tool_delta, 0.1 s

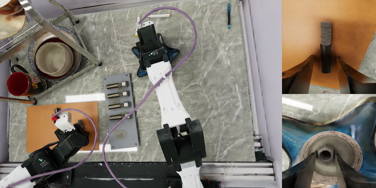R -51 683 234, -16 86 48, 95 0 31, 39. L -368 686 -104, -15 87 47, 96 2 28, 45. Camera 707, -14 98 10, 99 14 0

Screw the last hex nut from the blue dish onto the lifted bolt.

R502500501501500500499 L500500500500500500499
